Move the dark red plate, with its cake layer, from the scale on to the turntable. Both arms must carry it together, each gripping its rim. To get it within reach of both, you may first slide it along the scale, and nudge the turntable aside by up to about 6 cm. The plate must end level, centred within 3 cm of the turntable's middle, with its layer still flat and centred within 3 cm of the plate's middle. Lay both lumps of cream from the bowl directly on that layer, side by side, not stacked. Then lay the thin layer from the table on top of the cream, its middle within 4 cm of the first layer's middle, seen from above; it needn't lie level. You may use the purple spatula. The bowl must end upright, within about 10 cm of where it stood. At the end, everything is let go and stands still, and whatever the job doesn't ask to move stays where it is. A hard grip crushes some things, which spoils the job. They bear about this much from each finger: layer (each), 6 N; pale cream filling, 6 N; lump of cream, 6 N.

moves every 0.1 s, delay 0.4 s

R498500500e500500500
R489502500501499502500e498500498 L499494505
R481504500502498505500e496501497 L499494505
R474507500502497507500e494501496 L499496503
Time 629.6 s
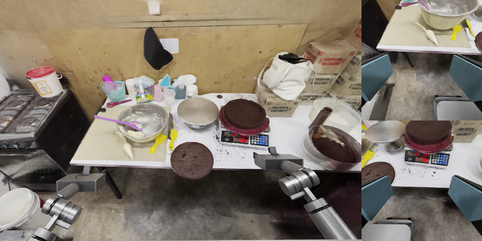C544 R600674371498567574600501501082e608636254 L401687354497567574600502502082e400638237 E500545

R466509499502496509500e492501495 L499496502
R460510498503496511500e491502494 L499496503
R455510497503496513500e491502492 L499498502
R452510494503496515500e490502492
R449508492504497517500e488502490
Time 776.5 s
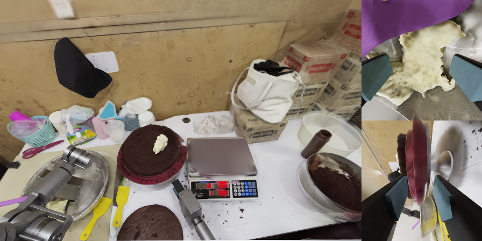C544 R492675334450509586505600493036e575627267 L362693319457583465589544495082e395622282 E500545

L498504498
L498504498
L499502499
L499502499
L499502499
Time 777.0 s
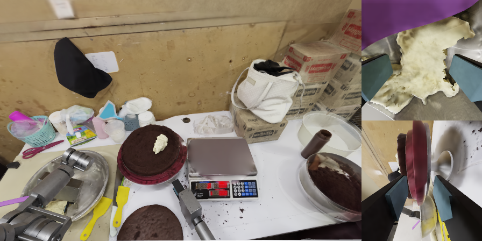C544 R492675334450509586505600493036e575627267 L361695318457583465589544495082e394623281 E500545

L499503499
L499503499
L498502499
L498502499
L499503499
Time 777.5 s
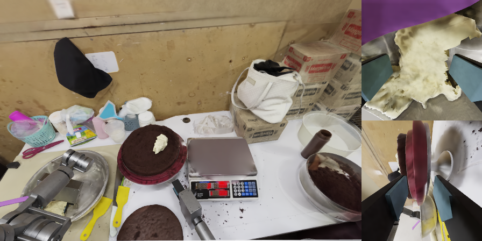C544 R492675334450509586505600493036e575627267 L361697317457583465589544495082e394623281 E500545

L499503499
L499502499
L499502499
L499503499
L499502499
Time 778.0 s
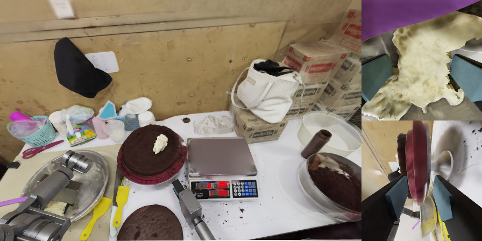C544 R492675334450509586505600493036e575627267 L360698317457583465589544495082e394623280 E500545

hold
hold
hold
hold
L499502499
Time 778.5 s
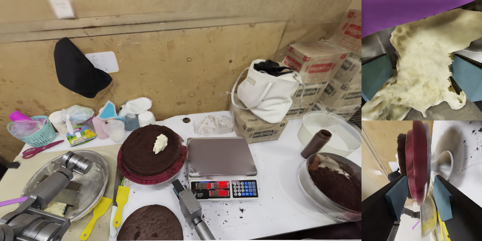C544 R492675334450509586505600493036e575627267 L359699316457583465589544495082e394623280 E500545

L499503499
L499502499
L499502499
L499502500
hold
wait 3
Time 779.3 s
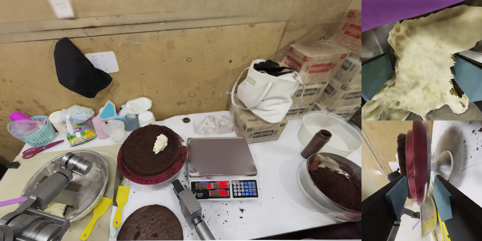C544 R492675334450509586505600493036e575627267 L359700316457583465589544495082e393623280 E500545

L501499500
L501498500
hold
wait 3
L501500500500500500494
L501500500500500500494
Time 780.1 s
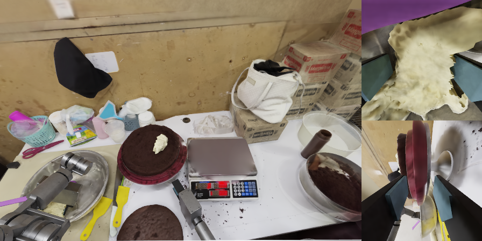C544 R492675334450509586505600493036e575627267 L359700316457583466590544495082e393623280 E500545

L500501500
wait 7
L500500501500500500505
L500500500500500500505
L500500500500500500495
L500500500500500500493
hold
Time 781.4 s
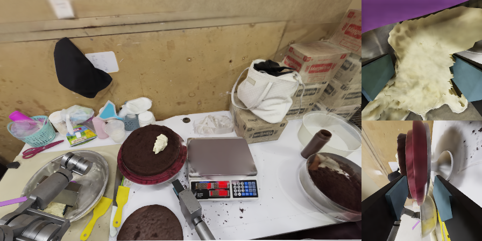C544 R492675334450509586505600493036e575627267 L359700316457583465590544495080e393623280 E500545

hold
hold
hold
L500500500500500500505
L500500500500500500505
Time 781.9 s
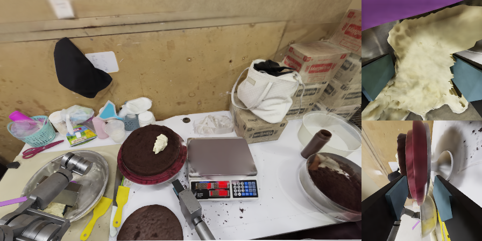C544 R492675334450509586505600493036e575627267 L359700316457583465590544495076e393623280 E500545

L500501500500500500495
L500501500500500500493
hold
hold
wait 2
L500500500500500500505
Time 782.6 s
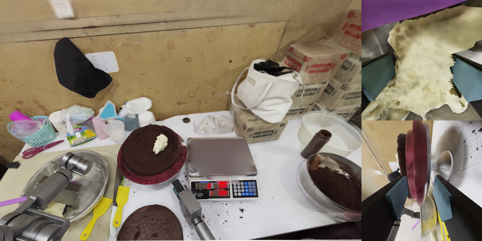C544 R492675334450509586505600493036e575627267 L359700316457583465590544495075e393623280 E500545

L500500500500500500505
L500500500500500500495
L500500500500500500493
hold
hold
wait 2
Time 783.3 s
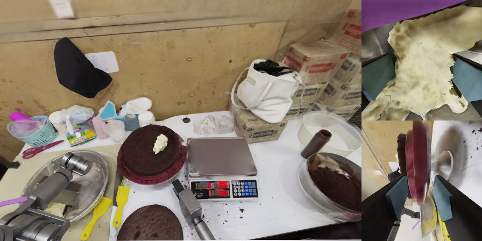C544 R492675334450509586505600493036e575627267 L359700316457583465589544495074e393623280 E500545

L500500500500500500505
L500500500500500500505
L500501500500500500495
L500501500500500500493
hold
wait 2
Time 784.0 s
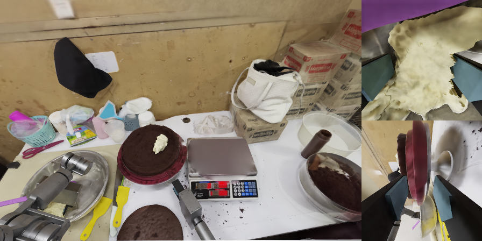C544 R492675334450509586505600493036e575627267 L359700316457583465589544495075e393623280 E500545

hold
L500500500500500500505
L500500500500500500505
L500500500500500500495
L500500500500500500493
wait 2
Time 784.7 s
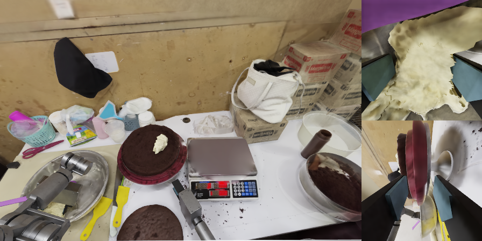C544 R492675334450509586505600493036e575627267 L359699316457583466589544495077e393623280 E500545

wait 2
L500500500500500500505
L500500501500500500505
L500501500500500500495
L500501500500500500493
hold
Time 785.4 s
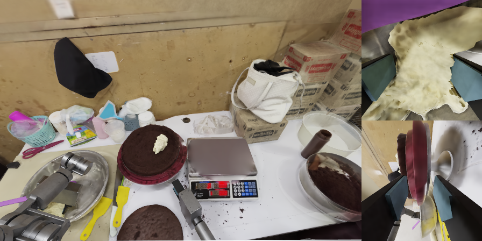C544 R492675334450509586505600493036e575627267 L359699316457583465589544495074e393623280 E500545

hold
hold
hold
L500500500500500500505
L500500500500500500505
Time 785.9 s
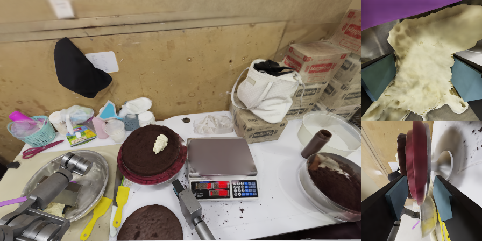C544 R492675334450509586505600493036e575627267 L359700316457583465589544495071e393623280 E500545

L500500500500500500495
L500500500500500500493
hold
hold
hold
hold
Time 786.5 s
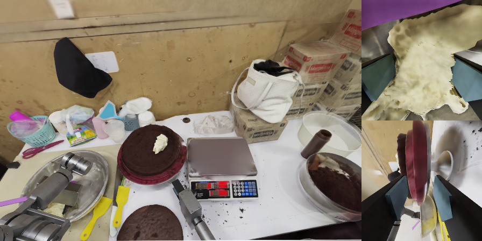C544 R492675334450509586505600493036e575627267 L359700316457583465589544495071e393623280 E500545

L500498500
L501496501
L501496501
L501496501
L501498501
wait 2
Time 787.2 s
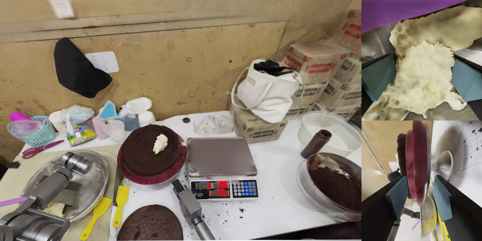C544 R492675334450509586505600493036e575627267 L359698316457583465590544495071e393623280 E500545

hold
L502494501
L503489502
L503490503
L504491503500502500500
L505489504500503500500
L506489504500503500500
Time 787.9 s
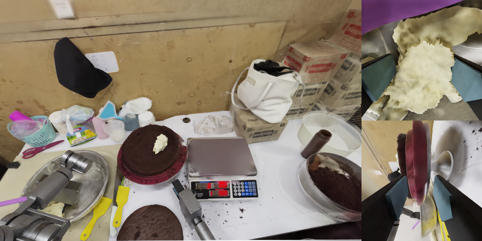C544 R492675334450509586505600493036e575627267 L360696316457583465590544495071e394624280 E500545

L505490503500503500500
L506490503500503500500
L507490504500504500500
L508490505500504500500
L507489504500504500500
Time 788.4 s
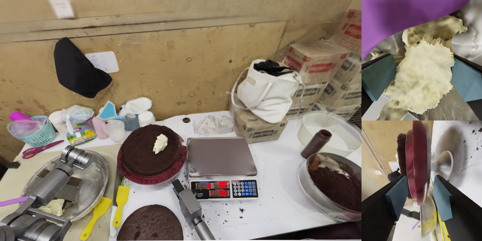C544 R492675334450509586505600493036e575627267 L363690318456583467589544491071e395624280 E500545

L507489504500504500500
L507489505501504500500
L507489505501505500500
L504494502
L505494502500502500500
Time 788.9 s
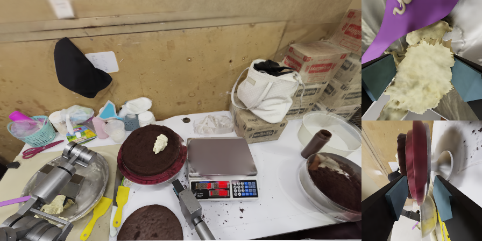C544 R492675334450509586505600493036e575627267 L366684321453583470589544485071e396624279 E500545

L506491504500503500500
L507489505500504500500
L507489504500504500500
L508489504500504500500
L508489505500505500500
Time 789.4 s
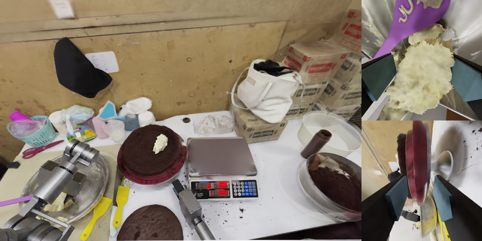C544 R492675334450509586505600493036e575627267 L369679322452583473587544479071e398625279 E500545

L507490505500505500500
L506492504500503500500
L506491503500503500500
L507489504500504500500
L507489505500504500500
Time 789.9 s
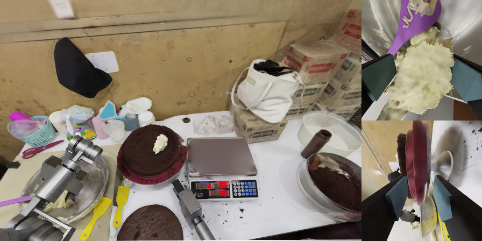C544 R492675334450509586505600493036e575627267 L373673324449583477585544472071e399624280 E500545

L507489505500504500500
L507489504500504500500
L507489504500504500500
L507489505501505500500
L506491504501504500500
